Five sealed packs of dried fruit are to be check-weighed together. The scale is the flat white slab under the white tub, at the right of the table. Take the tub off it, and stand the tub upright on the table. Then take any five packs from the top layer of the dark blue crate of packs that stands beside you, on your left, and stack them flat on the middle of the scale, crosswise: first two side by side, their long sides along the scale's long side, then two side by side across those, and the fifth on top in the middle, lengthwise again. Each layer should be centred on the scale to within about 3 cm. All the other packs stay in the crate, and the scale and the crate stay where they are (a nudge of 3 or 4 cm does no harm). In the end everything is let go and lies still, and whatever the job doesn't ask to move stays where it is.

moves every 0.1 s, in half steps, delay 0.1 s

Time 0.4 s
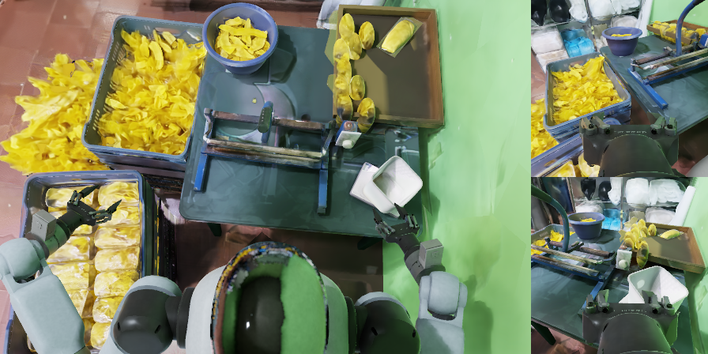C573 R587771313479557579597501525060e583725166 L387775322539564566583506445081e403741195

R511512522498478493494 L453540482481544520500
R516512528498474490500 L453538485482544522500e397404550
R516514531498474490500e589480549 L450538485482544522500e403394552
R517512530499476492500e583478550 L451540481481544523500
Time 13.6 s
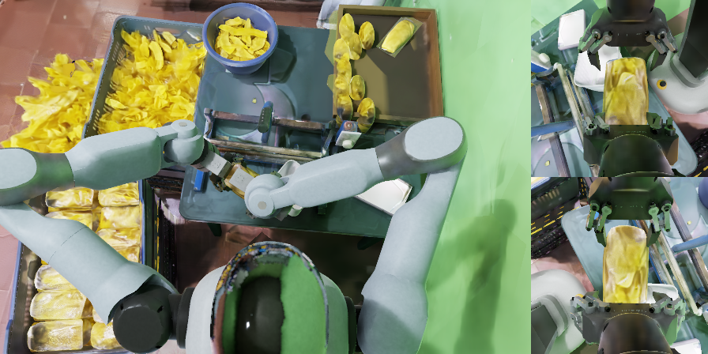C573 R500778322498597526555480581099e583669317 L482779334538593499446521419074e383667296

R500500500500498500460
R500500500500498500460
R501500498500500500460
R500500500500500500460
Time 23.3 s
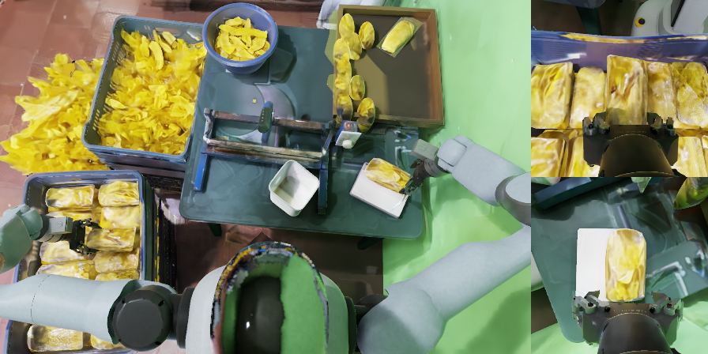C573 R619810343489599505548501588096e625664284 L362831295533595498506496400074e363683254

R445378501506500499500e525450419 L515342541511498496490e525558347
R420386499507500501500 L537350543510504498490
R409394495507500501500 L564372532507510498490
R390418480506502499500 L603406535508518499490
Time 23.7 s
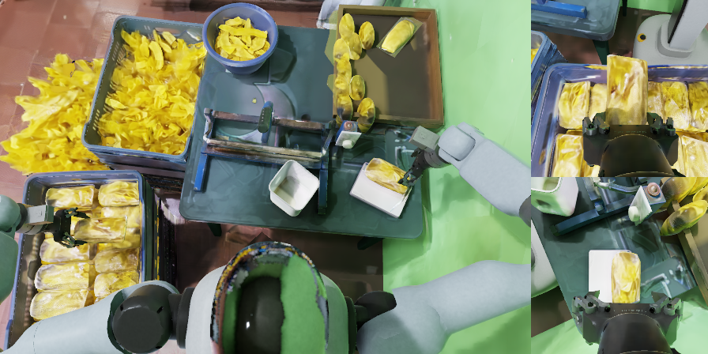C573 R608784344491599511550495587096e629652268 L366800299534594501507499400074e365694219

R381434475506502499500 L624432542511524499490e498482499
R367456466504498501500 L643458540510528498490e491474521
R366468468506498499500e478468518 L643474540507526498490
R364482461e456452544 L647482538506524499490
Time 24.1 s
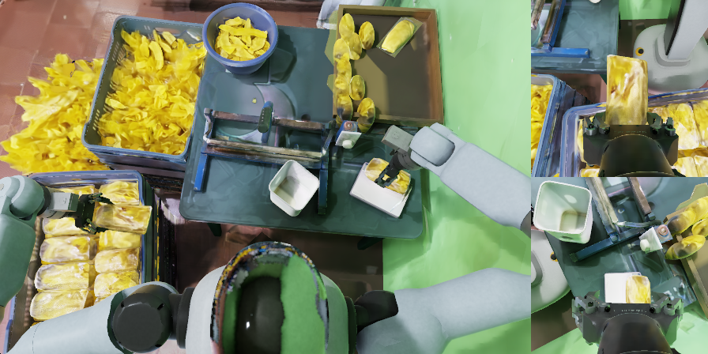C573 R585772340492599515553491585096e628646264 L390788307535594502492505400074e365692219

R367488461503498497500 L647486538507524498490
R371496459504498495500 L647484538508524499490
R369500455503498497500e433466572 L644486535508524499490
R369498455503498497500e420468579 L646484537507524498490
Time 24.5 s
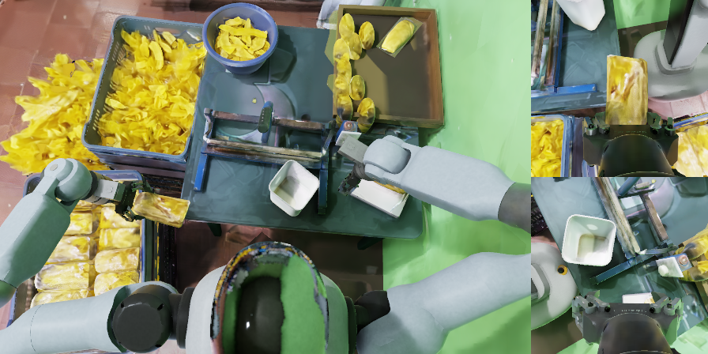C573 R558769333494598519554487583096e617638276 L418785315535594501477510403074e363688234

R371498459504498498500 L643486537507524498490
R371498459504498498500 L642486538508524499490
R370498460504498498500e371466575 L641486536507524498490
R368496462504498498500e355464567 L638488533506524499490
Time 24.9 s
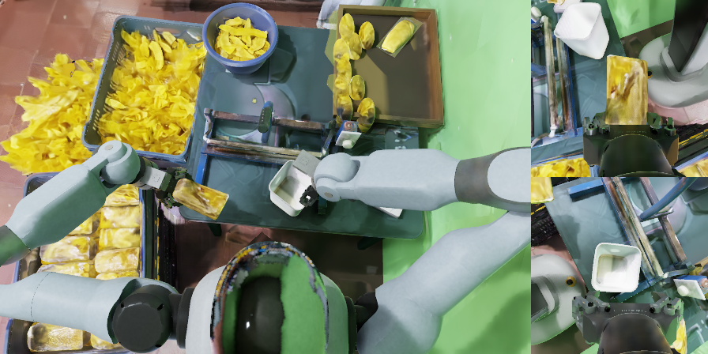C573 R532768326495597522555484582096e599633291 L448782324536593500462515409074e364681260

R374496464505498497500 L636488539508522499490
R390496470 L623490536507518498490
R405496477504498498500 L607490533506516499490
R436498489e456526531 L571494524504512501490
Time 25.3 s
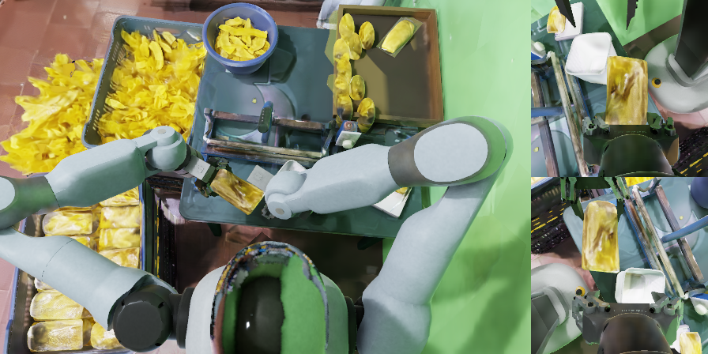C573 R509767319497597525554481582096e574629302 L474780331537593499449519416074e374675286

R458498491e489534530 L544494518503508500490
R482502493 L518500510
R491500498 L508498506
hold
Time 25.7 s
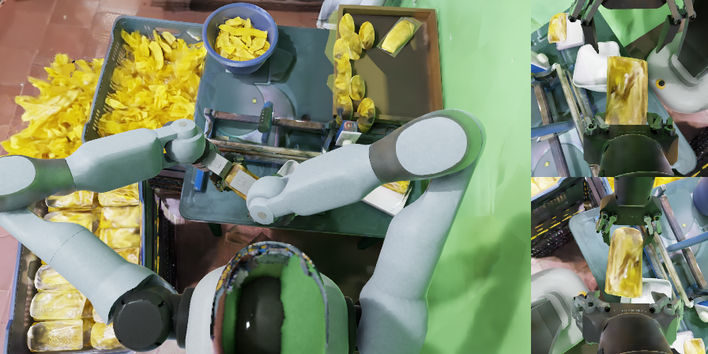C573 R502767318497597526554480582096e569632306 L482779333537593498445520419074e381674295

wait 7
R499512504
R498524509
R499544514e505558535
R496556517500502500500e510576544
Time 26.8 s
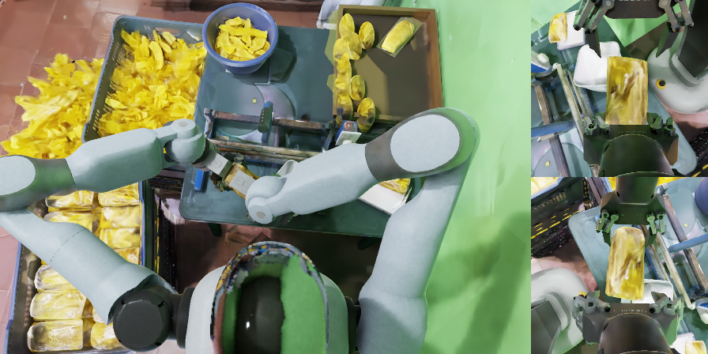C573 R501770319497596526554479582096e568635308 L483779334537593498445520419074e381674295

R497548510
R497530510
R499512507
R500504503e509516505
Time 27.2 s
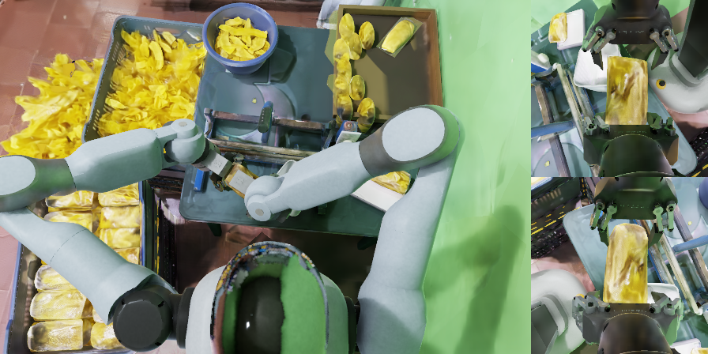C573 R500778321498597526554480581096e569645314 L483779334537593498445520419074e381674295

Re512512505
hold
hold
R500500503500502500460
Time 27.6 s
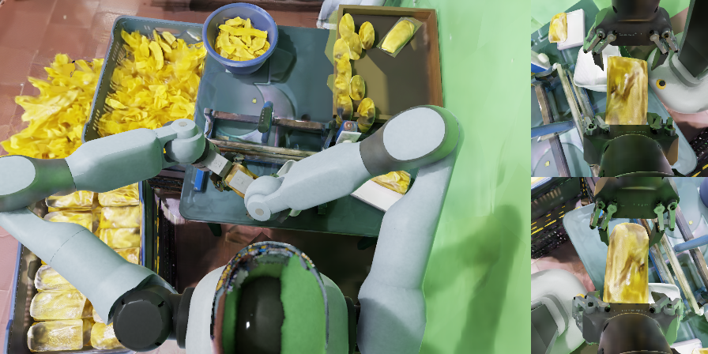C573 R500779321498597526554480581096e569647314 L483779334537593498445520419074e381674295

R502500501500502500460
R500500500500500500460
R500500497500500500460
R500500500500500500460
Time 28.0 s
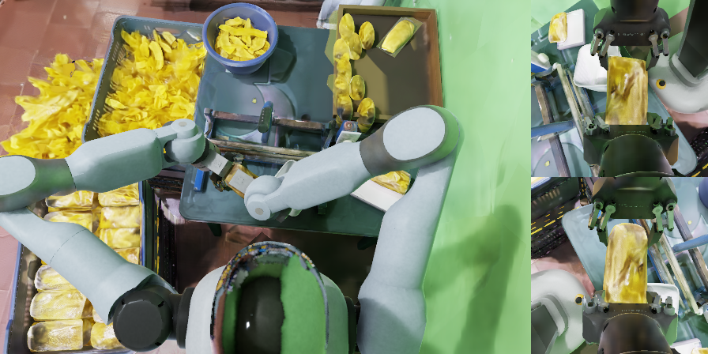C573 R500778322498597526555480581074e569647314 L482779334537593498445520419074e381674295

R500500500500500500460
hold
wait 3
L500500500500500500514
L500500500500500500512
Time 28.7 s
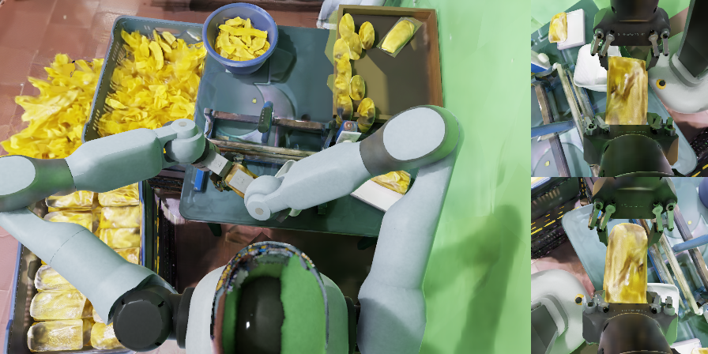C573 R500778322498597526555480581073e569647314 L482779334537593498445520419074e381674295

L500500500500500500509
hold
hold
hold
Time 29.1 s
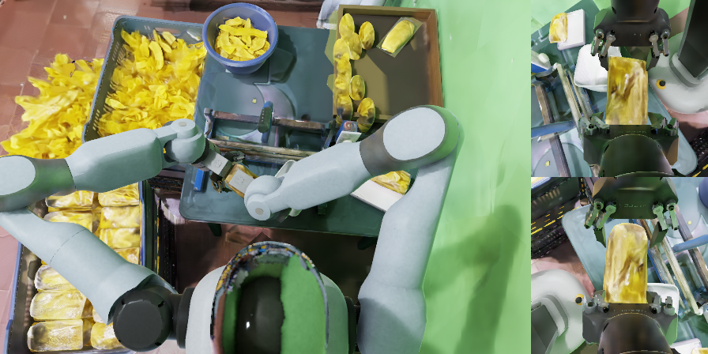C573 R500778322498597526555480581073e570647314 L483779334537593498445520419084e380674294

hold
L492482501
L484464500
R516500500 L446456484500494500500
R531500500499500502490e546510494 L410460465497488500500
R571500499496498502490e586504477 L385492445494484501500
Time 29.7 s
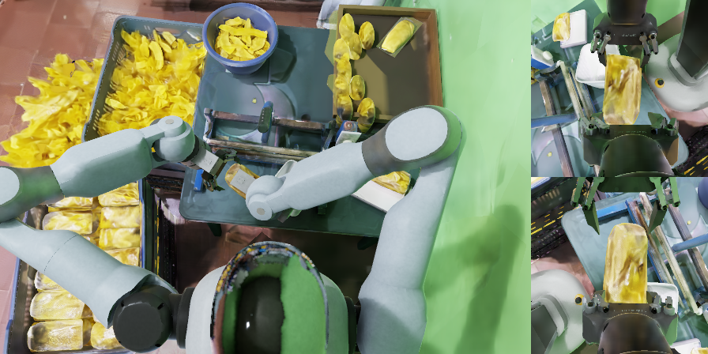C573 R502778322497597526555480581073e573647313 L474772332537593499448520417084e375674285

R599500499493498502490 L384518436493482499500
R621498498492500501490 L382532427491480498500
R625496499493498502490 L384530431493480499500
R629496497493498502490e606472411 L382532432492480501500
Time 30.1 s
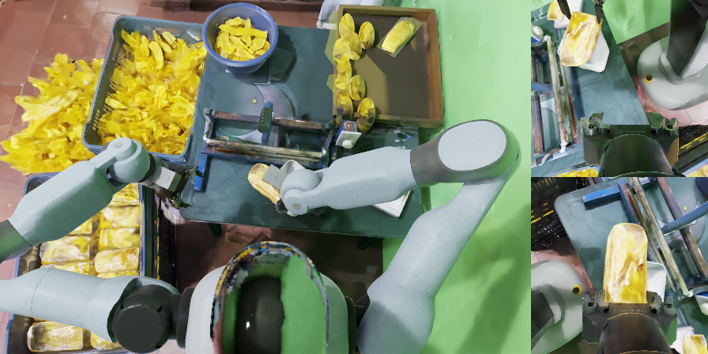C573 R521778323495597522553484583073e594647304 L449776320537593500460516410084e364681255

R627496496492500501490e591470404 L383530435493480499500
R628494501494500501490 L381530437494480501500
R628496501494500501490 L377532438493478502500
R628496501493500502490e566488394 L377532438492478501500
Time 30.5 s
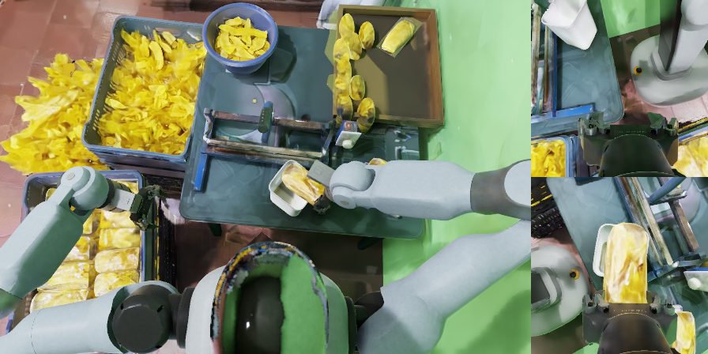C573 R547777322493598517551489585073e615643284 L425782307536593501473512404084e364691225

R629494507493502502490e544480402 L373532437493478499500
R632494510494502501490 L372532439494478501500
R632496510496500502490 L370534438493478502500e523480441
R630504508496500502490 L373542437492478501500e514468465
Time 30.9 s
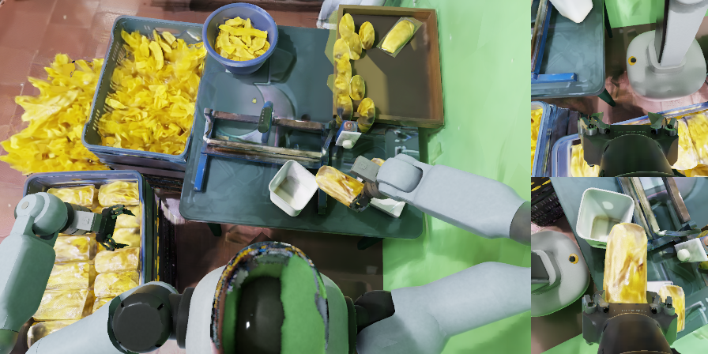C573 R572777322491599511549495587073e625642266 L400788294536593502487508401084e370695206

R633512508494502501490e496476471 L373548437492478501500
R626534507493502502490e494492501 L380568441490476502500
R623552508493500499490 L389582446490474502500
R596584503 L407604455493484502500e482498537
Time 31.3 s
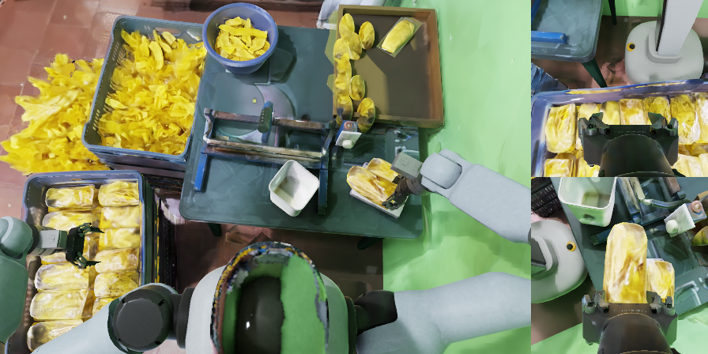C573 R595781323488599507548499588073e627641260 L376799283535594503502502400084e372691202

R574602501e532580521 L423620468497494500500e472506560
R541598497e530582517 L452618479
R521586499 L467608486
R505556504 L483574496
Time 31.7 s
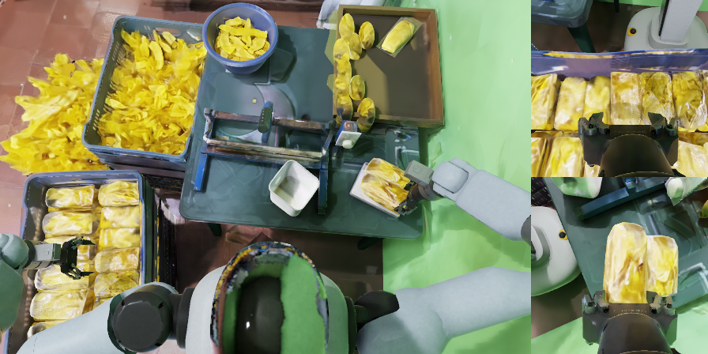C573 R608800323489599506549501587073e631654265 L364822278535593503507501400084e368693212

R506538499 L487548494
R502514504 L493522499
R503504503 L497506500
hold
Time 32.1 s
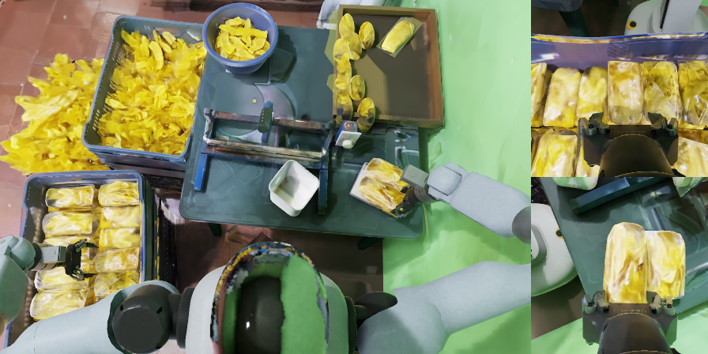C573 R608807322489599505549501587073e631658269 L362831277535594502507500400084e365695219

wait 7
R499508502 L502512501
R499518502 L504524501499502502500
R500526500 L506526499
R501528498 L507524501
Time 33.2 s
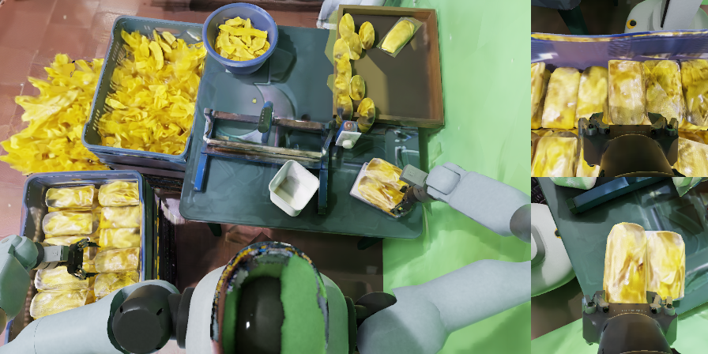C573 R608808323489599506549501587073e631659270 L363833278535594502506500400084e365695221

R501528498500498500490 L506524499
R501528498 L507524501
R503526500 L506522499
R502522501e502518504 L504520501
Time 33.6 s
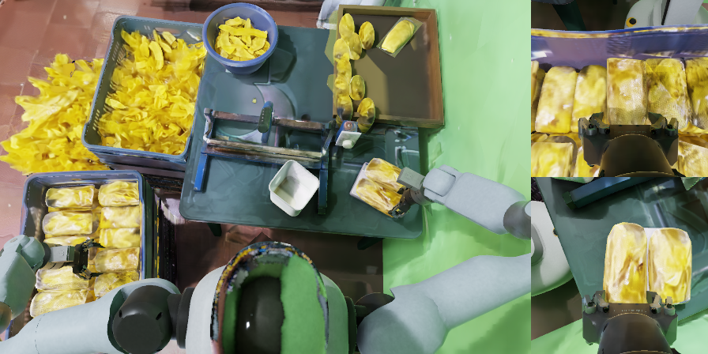C573 R608814323489599506548501588073e630662273 L365838278535594502506500400084e365697224

R502512501e504512498 L502512501
R503506500 L501506498
R504502495
R503502497
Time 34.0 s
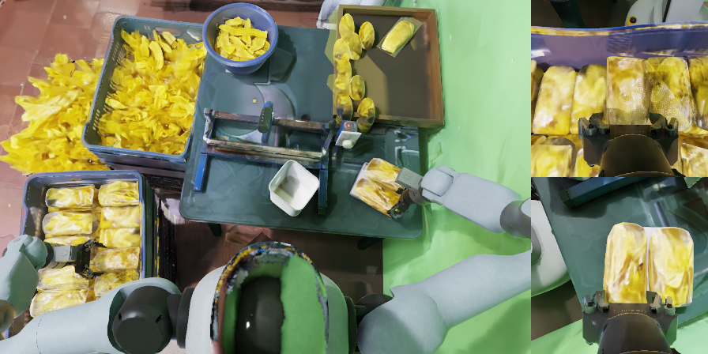C573 R608816324488599506548500588073e630665274 L365840278535594502506500400084e365699225

R501500496
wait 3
R501500498502500501514 L500500500500500500460
R501500498502500501511 L500500500500500500460
R500502500500500500509 L500500500500500500460
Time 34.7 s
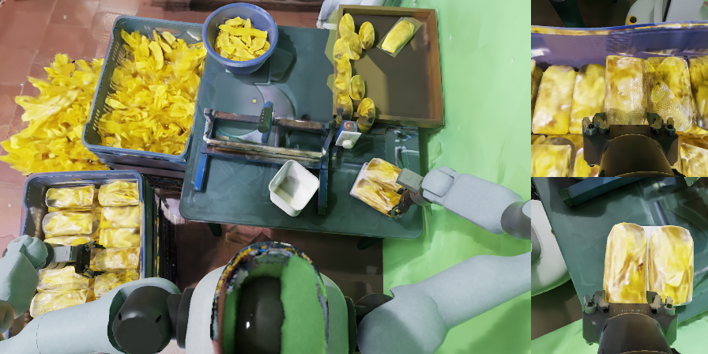C573 R608816323488599506548500588077e631665273 L365840278534594502506500400075e365699224

L500500500500500500460
L500500500500500500460
L500500500500500500460
hold
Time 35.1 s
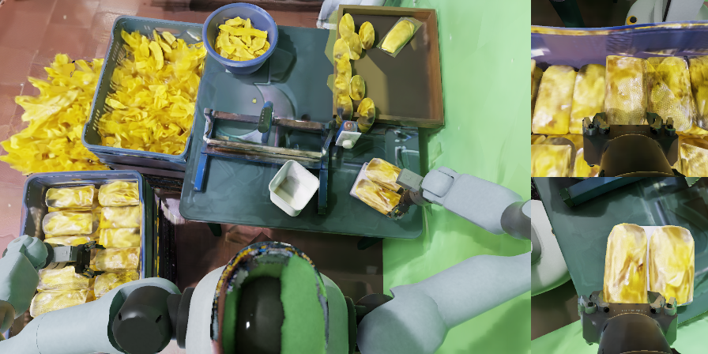C573 R608816323488599506548500588083e631664273 L365840278534594502506500400074e365698224

R501488498 L500482500
R504474498 L497462500
R498444499 L495418503
R494420498501500498500 L493384502
R473402504506502499500e515462425 L497366503
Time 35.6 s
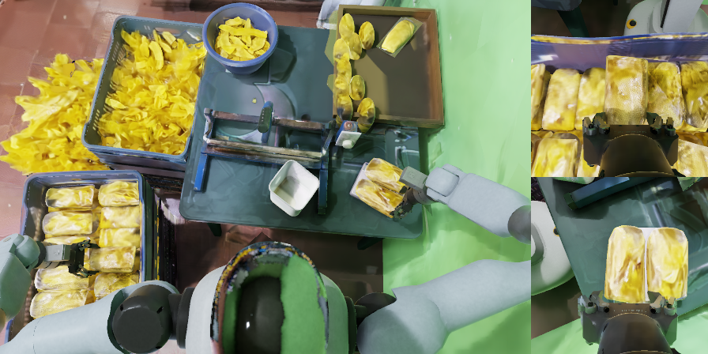C573 R609809323489599506548500588083e632661268 L364829278534594502506499400074e365693220

R458396504506502499500e514464423 L499362504
R441396503507500501500 L525366523
R435398504507500501500 L547372534503506500490
R420412497506502499500 L587398545507516498490
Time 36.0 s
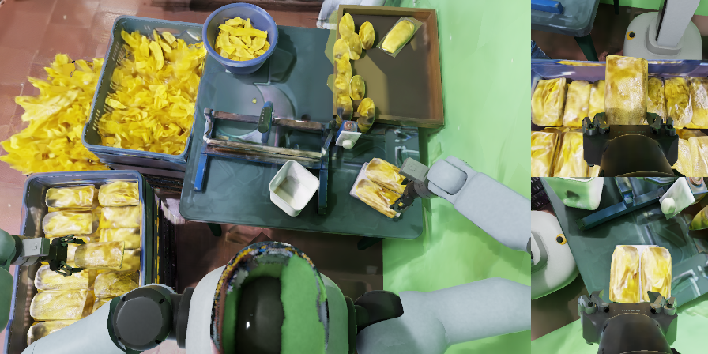C573 R601788324491599510550496587083e633653256 L365802279534594501507499400074e370688205

R409424498507500498500e480448496 L608424555510524498490
R396440495506498499500e474448520 L628452555507524498490
R397450493505498497500 L631468561507522498490e482482537
R391466488504500498500 L636478562508524499490e477482553
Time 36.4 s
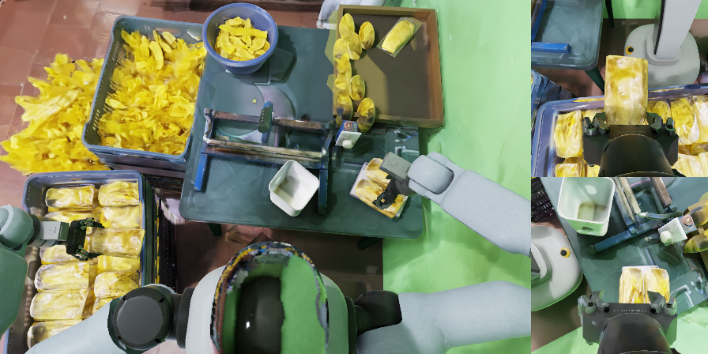C573 R584774324492599515552492585083e630644255 L386789290535594501494504400074e370687205

R384476487504498498500e447448571 L633484555507524498490
R386488484503498497500e438450586 L635486553507522498490
R386494484503498497500 L633486555507522498490
R385498483504498498500 L635484556507522498490
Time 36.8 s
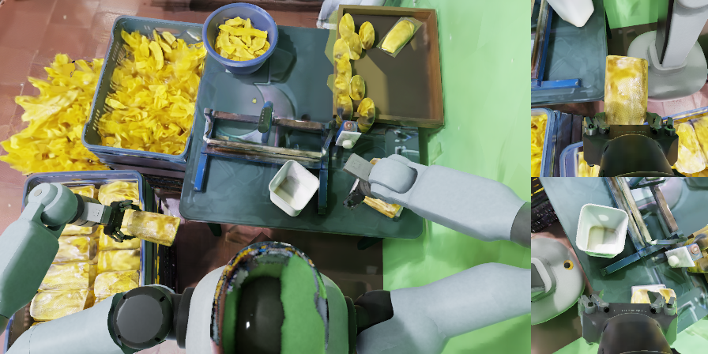C573 R561769323494598518554488584083e620637268 L411786302535593501480509402074e365685218

R383498485 L635486556507522498490
R383498485504498498500e390460593 L633486555506522499490
R385496489e368452588 L631486555506522499490
R388496488505498497500 L628486555507522498490
